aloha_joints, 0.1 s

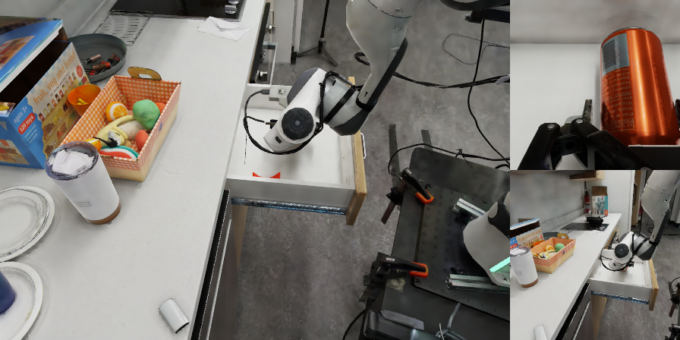R joints -17 40 3 -119 -100 139 -30, 550 -235 64, 21 -69 -69, -95 -30 1, 80. Camera 341 538 809, 26 -58 -77, -91 -40 0
[-0.289, 0.705, 0.056, -2.069, -1.748, 2.425, -0.517, 0.90]

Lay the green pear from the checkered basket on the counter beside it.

[-0.293, 0.704, 0.057, -2.070, -1.759, 2.436, -0.507, 0.90]
